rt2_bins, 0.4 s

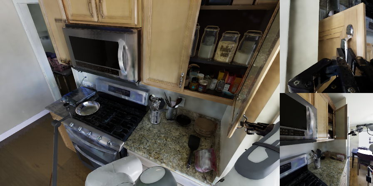R 448 -423 602, 66 59 -47, -67 75 0, 13. Camera -197 -266 1057, 70 47 -54, 56 -83 0

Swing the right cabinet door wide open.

0 129 120 128 129 129 130 254
